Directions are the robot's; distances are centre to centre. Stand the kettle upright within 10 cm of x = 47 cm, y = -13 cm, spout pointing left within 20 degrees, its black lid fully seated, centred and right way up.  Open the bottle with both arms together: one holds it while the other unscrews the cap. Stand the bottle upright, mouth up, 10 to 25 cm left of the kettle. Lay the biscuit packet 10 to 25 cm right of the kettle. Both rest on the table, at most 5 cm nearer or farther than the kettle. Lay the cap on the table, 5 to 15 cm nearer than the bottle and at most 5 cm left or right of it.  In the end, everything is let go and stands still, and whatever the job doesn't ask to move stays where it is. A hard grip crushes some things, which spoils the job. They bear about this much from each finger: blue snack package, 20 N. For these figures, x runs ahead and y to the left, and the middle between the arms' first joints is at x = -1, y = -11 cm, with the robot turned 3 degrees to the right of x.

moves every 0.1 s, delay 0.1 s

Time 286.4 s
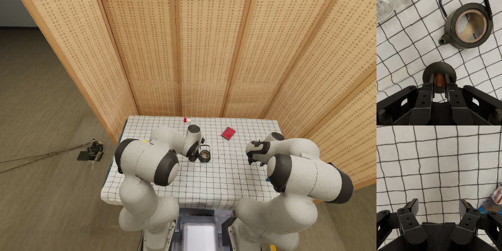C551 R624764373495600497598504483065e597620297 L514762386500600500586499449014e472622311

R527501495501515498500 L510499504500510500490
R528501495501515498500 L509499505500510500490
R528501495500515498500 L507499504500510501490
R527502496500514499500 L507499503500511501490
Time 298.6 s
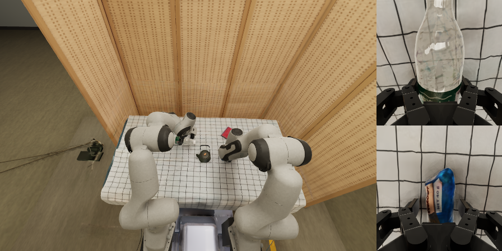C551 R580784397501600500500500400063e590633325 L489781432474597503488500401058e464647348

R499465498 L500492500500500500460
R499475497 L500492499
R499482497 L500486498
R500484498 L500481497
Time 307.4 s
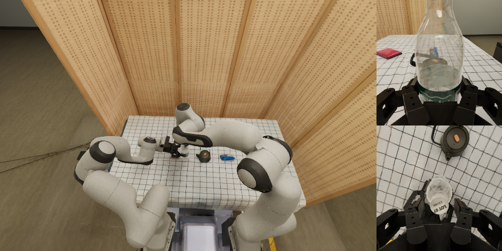C551 R499732398501600500533500406050e572627313 L502762398596525490490500400058e405662328

R500501500500499501460
R500500500500500501460
R500500500500500500463
R499500500500492500471
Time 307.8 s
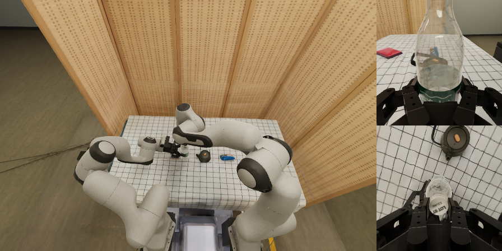C551 R499733398500600500533500406029e572628313 L502762398596526491490500400057e405662328

R499500500500484500471
R500499500500475501471
R500499500500468501490
R500499500500466500490
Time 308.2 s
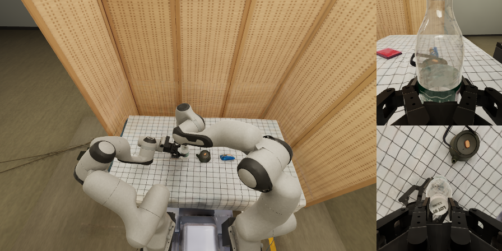C551 R499732398500600500560500420029e572628313 L502762398596525490490500400057e405662328

R499499500500466500490
R499499500500467500490
R500498501499467501490
R500498501500466500490
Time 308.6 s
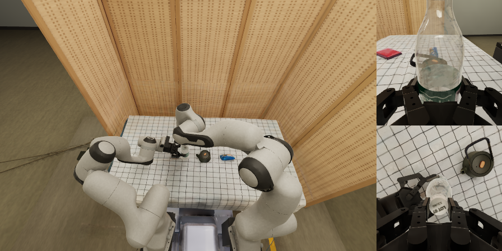C551 R499732398500600500592500460029e573628313 L502762398596525490490500401057e405662328

R500498501500466500490
R500498500500466500490
R500498500499466500490
R500499501499466500490
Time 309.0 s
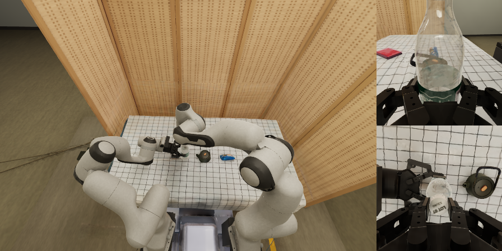C551 R499732398500600500599500512029e574628314 L502762398596525491490500400058e405662328

R500499501500467500490
R500499501500467500490
R501499500500466500490
R501499500500466500490
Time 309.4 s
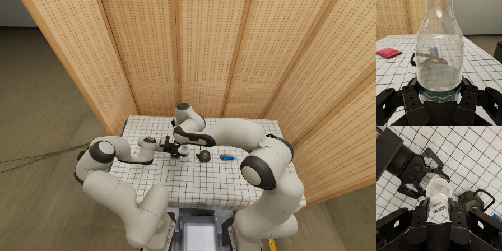C551 R499731398500600500580500560029e575628315 L502762398596525491490500400058e405662328

R501499501500466500490
R500499500500466500490
R501499500499467500490
R501497501499474500490
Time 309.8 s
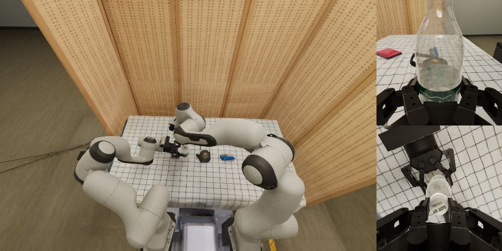C551 R499731398500600500539500592029e576628315 L502762398596525490490500400058e405662328

R501495501500480500490
R500492501500483500490
R501490500500484500490
R501492500500491500490
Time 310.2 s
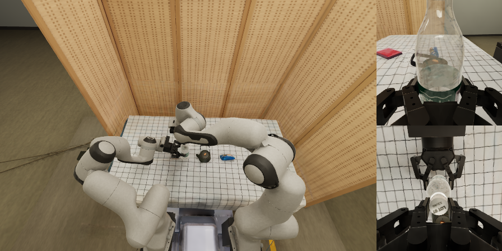C551 R499729398499600500509500600029e577628316 L502762398596525490490500400057e405662328

R502497499
hold
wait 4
R501496494
R501492488
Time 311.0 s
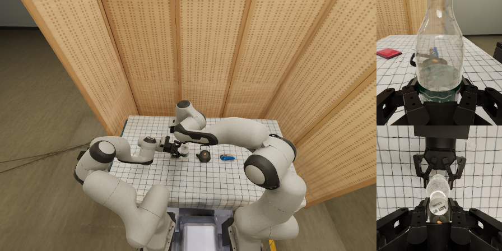C551 R499727398499600499504501600029e578627314 L502762398596525490490500400057e405662328

R503493478
R504497473
R505501471 L500500500500500500528
R504501473 L500500500500500500528
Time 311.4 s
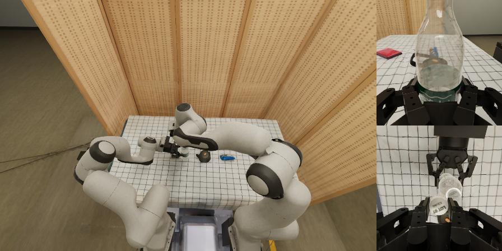C551 R500725389500600499504501600029e577624306 L502762398596525490490500400057e405662328

R504502473 L500501500500500500528
R503504472 L500501500500500500521
R503510474 L501501500500500500513
R503514477
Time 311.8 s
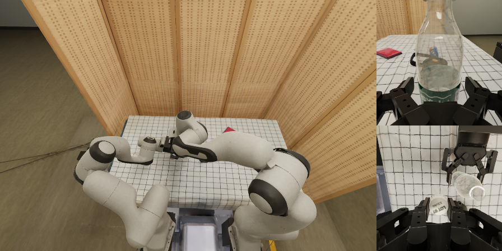C551 R501727377500600499504501600029e575621295 L502762398596525491490500400083e405662328

R502520482 L494498501
R502523486 L487496501
R501526491 L478492501
R499527494 L475491499
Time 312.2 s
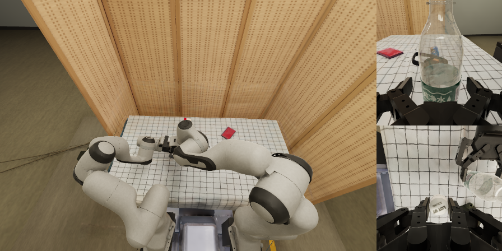C551 R502735370500600499504501600029e574620291 L498762399596525491491500400085e405661327

R498528499 L475491500
R499528501 L477492500
R499529502 L481493500
R499529501 L483494500
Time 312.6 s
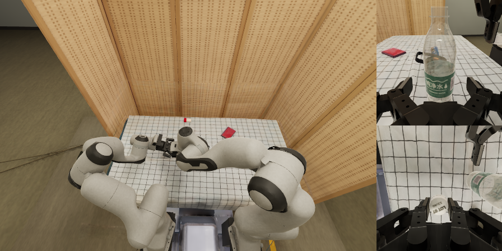C551 R502747368499600499504501600029e575622299 L488758399596525491491500400085e404658323

R498529501 L486495500
R499528502 L486495500
R499528502 L489496499
R499529501 L490497499
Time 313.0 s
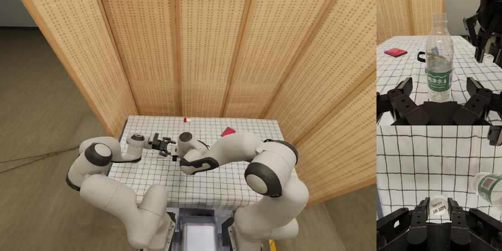C551 R502759368499600499504501600029e576626310 L483756400596525491491500400085e404657321

R499529501 L492497499
R499529501 L492497499
R499528502 L495498499
R498528502 L498500499
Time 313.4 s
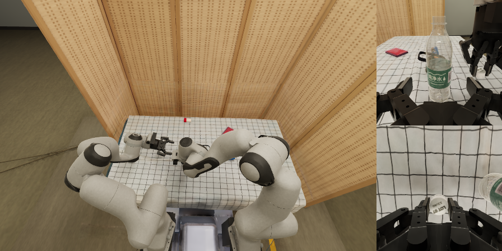C551 R503771368499600499504501600029e574631319 L479755400596525491490500400085e404656320

R498525502
R498522502
R499516502
R499512502
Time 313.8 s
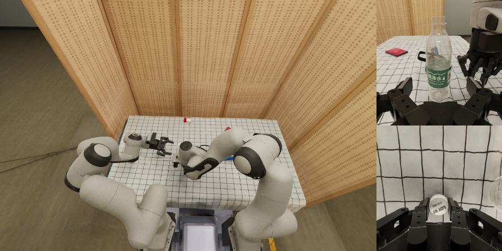C551 R502780368499600499504501600029e572636326 L479755400596525491490500400085e404656320

R499508502
R498507501
R498506501
R499505501
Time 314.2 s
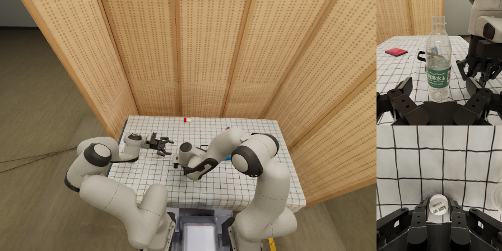C551 R502784368499600499504501600029e571638328 L479755400596525491490500400085e404656320

R500503502501500500518
R500502501500500500518
R499502500500500500518
R499501500500500500510
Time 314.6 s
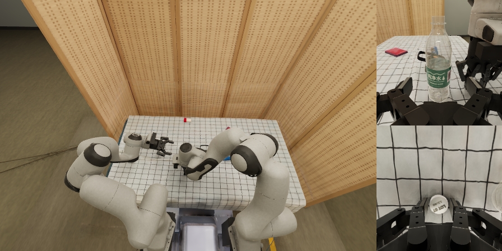C551 R502784369499600499504501600040e571638329 L479755400596525491490500400085e404656320

R499494500
R499488500
R500480500
R502479499
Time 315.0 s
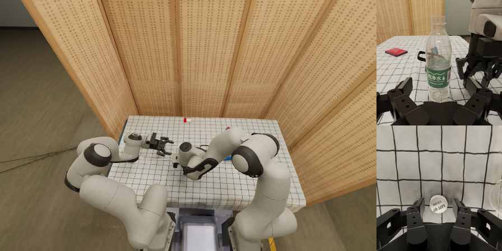C551 R502781369499600500505500600045e571637327 L479755400596525491490500400085e404656320

R501482499
R501487499
R501493499
R502494499
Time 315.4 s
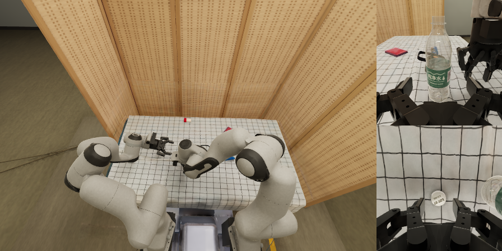C551 R502775369499600500505500600045e573633323 L479755400596525491490500400085e404656320

R501494499
R501492500
R501492499
R501492499
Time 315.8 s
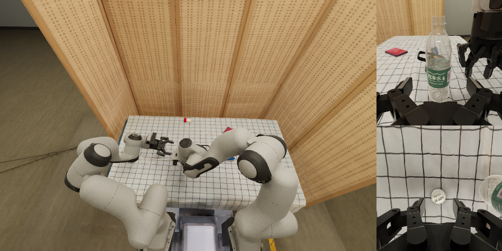C551 R502772369499600500505500600045e574632321 L479755400596525491490500400085e404656320

R501492499
R501495499
R501498499
hold
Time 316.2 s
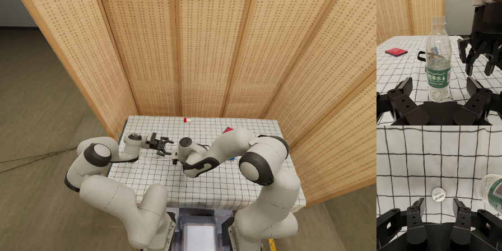C551 R502770369499600500505500600045e575630319 L479755400596525491490500400085e404656320

hold
hold
hold
hold
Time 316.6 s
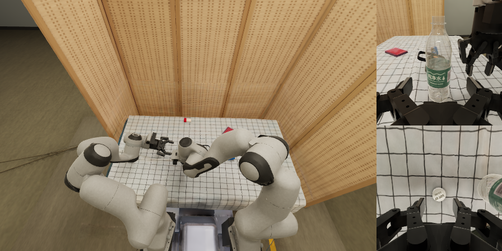C551 R502770369499600500504500600045e575630319 L479755400596525491490500400085e404656320

hold
hold
hold
hold
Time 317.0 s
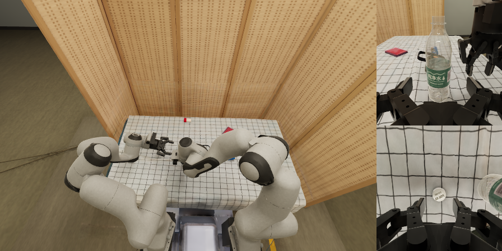C551 R502770369499600499504501600045e575630319 L479755400596525491490500400085e404656320

hold
hold
hold
hold
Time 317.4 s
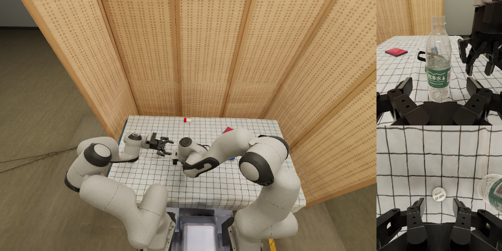C551 R502770369499600500504501600045e575630319 L479755400596525491490500400085e404656320

done
